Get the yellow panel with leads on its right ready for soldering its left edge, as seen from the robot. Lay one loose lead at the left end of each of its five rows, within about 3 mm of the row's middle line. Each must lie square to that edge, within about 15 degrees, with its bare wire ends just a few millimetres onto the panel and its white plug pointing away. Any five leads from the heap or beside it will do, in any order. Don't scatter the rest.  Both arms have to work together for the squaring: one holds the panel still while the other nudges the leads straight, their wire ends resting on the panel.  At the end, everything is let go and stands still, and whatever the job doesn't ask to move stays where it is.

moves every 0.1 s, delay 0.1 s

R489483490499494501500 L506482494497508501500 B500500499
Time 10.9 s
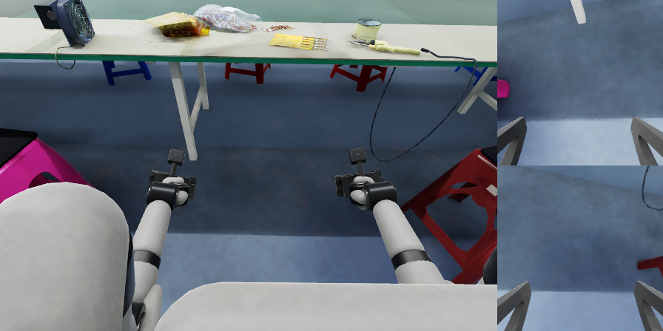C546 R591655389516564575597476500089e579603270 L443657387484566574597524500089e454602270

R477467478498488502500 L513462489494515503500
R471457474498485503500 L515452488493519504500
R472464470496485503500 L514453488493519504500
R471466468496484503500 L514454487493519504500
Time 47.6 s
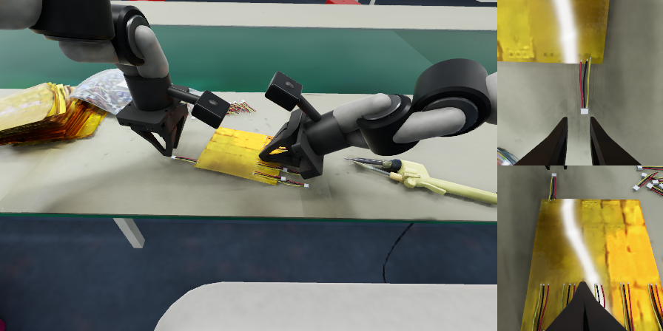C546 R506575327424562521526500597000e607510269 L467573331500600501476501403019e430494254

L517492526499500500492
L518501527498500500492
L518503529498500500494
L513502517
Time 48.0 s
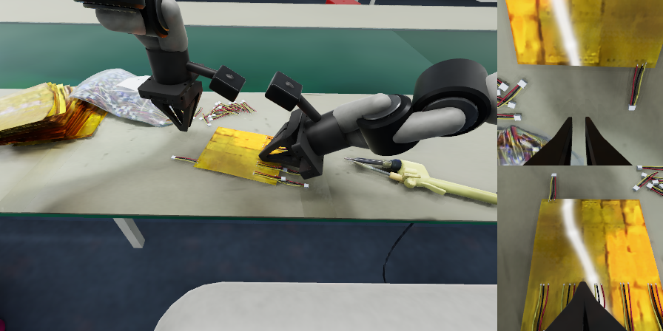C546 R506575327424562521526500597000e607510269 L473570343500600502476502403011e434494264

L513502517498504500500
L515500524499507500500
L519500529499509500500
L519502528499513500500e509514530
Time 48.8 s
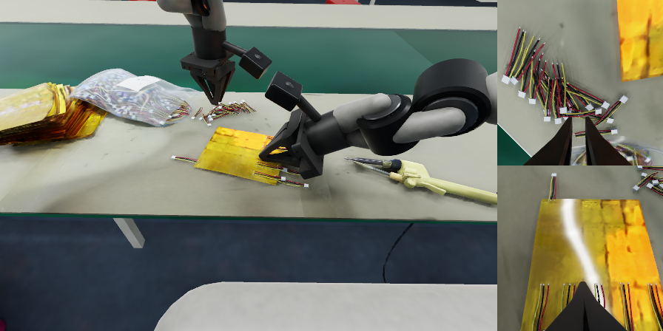C546 R506575326424562521526500597000e607510269 L485571363501600500454501411011e442501284

L508499513500507500500
L506500513500506501500
L506502508499506501500
L505501507499505501500
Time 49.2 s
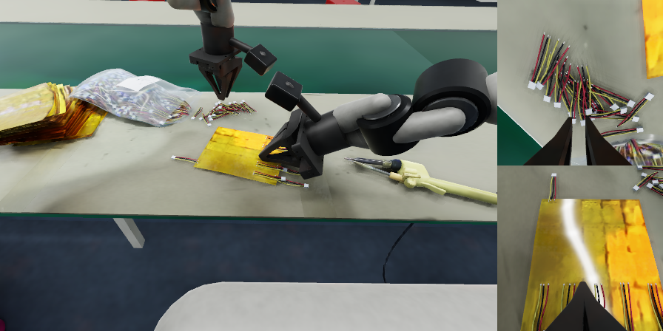C546 R506575326424562521526500597000e607510269 L488570368501600501447501415011e444503288

L502500504499503501500
L503500503
L503499504499503500500
L503499506500503500500
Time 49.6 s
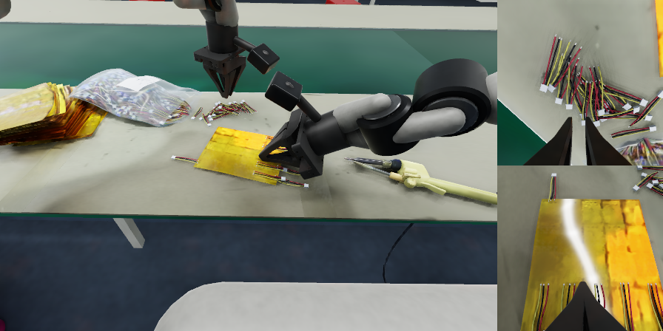C546 R506575326424562521526500597000e607510269 L489570371501600500445501417011e446504290

L502500505500503501500e509499504
L502501503e509497503
L502499501
L503497500
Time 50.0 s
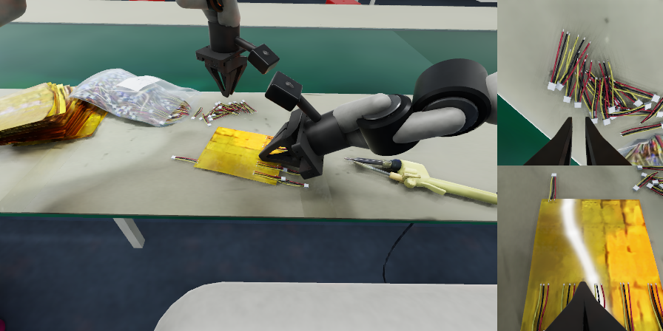C546 R506575326424562521526500597000e607510269 L489571372500600501443500418011e448505292

L501498499
L501498499
L501498499
hold
hold
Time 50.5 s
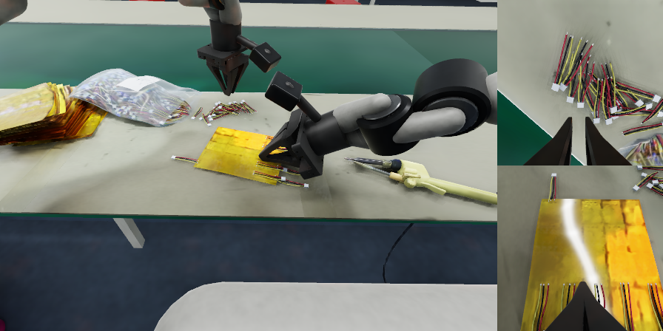C546 R506575326424562521526500597000e607510269 L490570372500600501442501418011e449504292

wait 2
L500505499
L499508500
L499509501
L499506501
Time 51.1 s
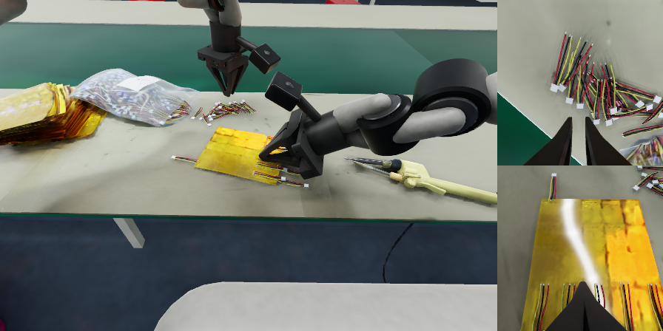C546 R506575326424562521526500597000e607510269 L490571373500600501442501418011e449505292

L498508500
L499509501
L498508500
L498507500
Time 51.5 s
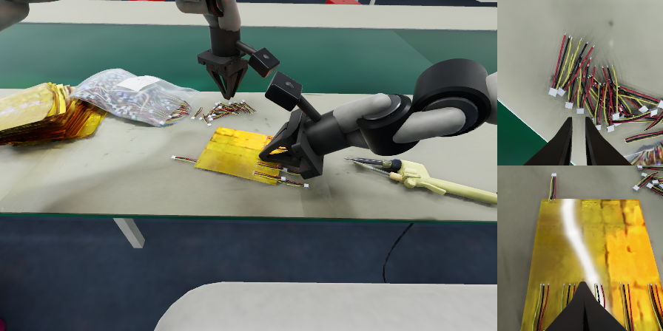C546 R506575326424562521526500597000e607510269 L489574372501600500443501418011e448505292

L499506501
L499505501
L499504501
L499502501
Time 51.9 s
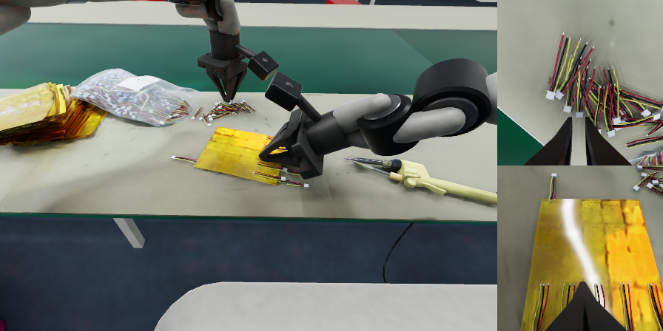C546 R506575326424562521526500597000e607510269 L489575372501600500443501418011e448506292

L499502501
L499502501
L499502501
hold
hold
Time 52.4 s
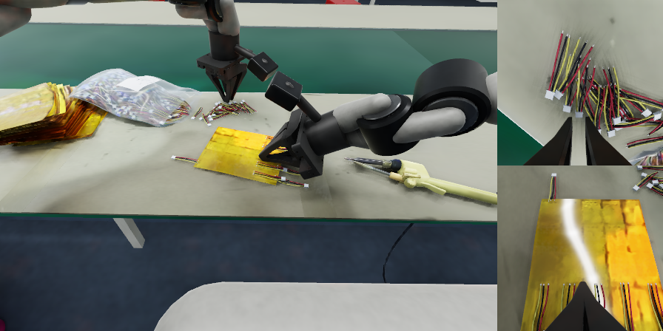C546 R506575326424562521526500597000e607510269 L489575373501600501443501418011e448506292

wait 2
L500503500
L499506500
L499506500
L500504500
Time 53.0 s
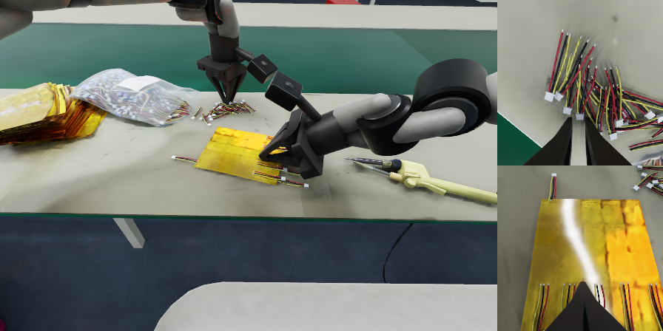C546 R506575326424562521526500597000e607510269 L489577373501600501443501418011e448506293

hold
hold
L500501499499500500489
L499501499499500500489
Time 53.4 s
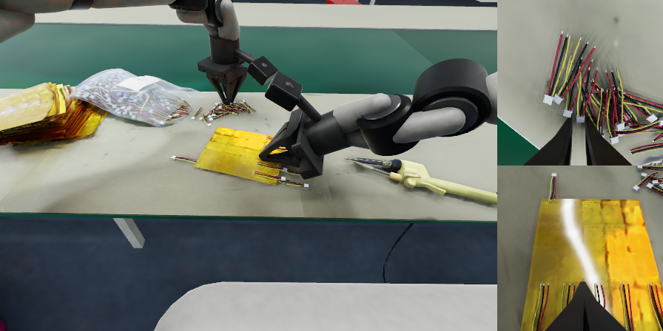C546 R506575326424562521526500597000e607510269 L489577373500600501442501418005e448507293

L500501499500500500495
L501501499500500500495
L499501500500500500495
L499497500
L498493501
L497487502
L495482502
L496480504
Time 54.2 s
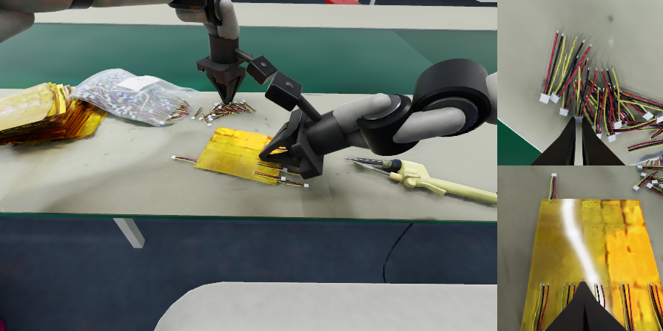C546 R506575326424562521526500597000e607510269 L488575373500600500442500419005e448506293

L496480504
L497486503
L499492501
L500495500
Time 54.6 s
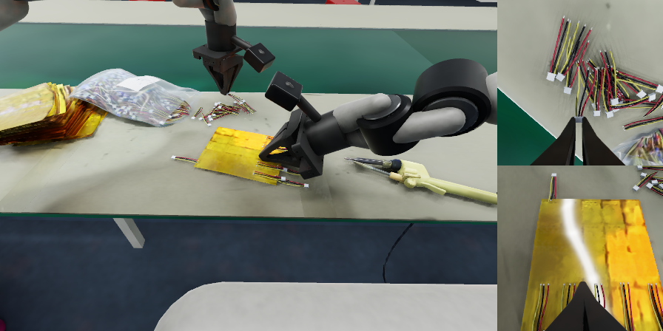C546 R506575326424562521526500597000e607510269 L487571374500600500442500419005e448505292

L500495500
L500496500
L500496500
L500496500
L499497500
hold
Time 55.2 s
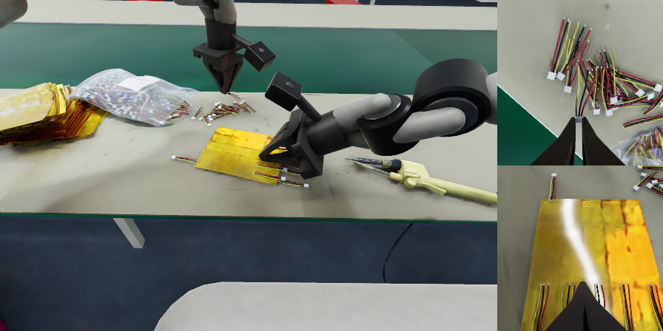C546 R506575326424562521526500597000e607510269 L487570374500600500442500419005e448505292

hold
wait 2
L495500489500496500495
L490499478500493500495
L485499471500491500495
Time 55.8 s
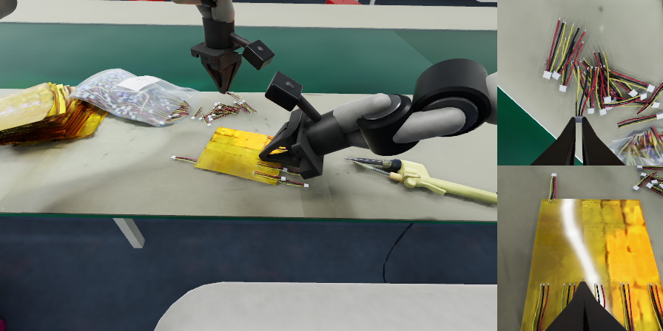C546 R506575326424562521526500597000e607510269 L485570369500600500445500416005e446503288

L483499469501490500495
L484499472501490500495
L484499472501490500495
L484499470501490500495
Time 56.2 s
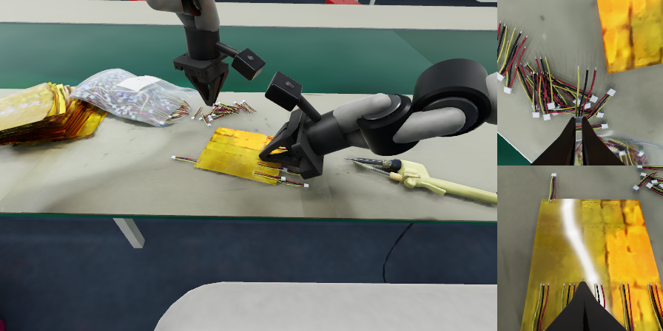C546 R506575326424562521526500597000e607510269 L480570358500600500457500410005e440498278

L485500471501491500495
L485500473501491500495
L486501473501491500495
L487502475501492500495
